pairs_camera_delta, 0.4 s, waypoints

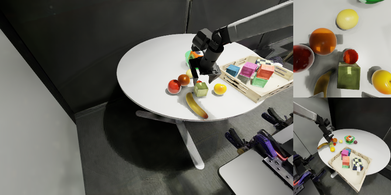R 274 -73 693, 2 41 91, 99 -13 4, 74. Camera 559, -8 -70 -71

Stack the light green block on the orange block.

position x=+13 y=-3 z=+10 rotation rx=+1.3 ry=+2.9 rz=+1.9 grip=-1
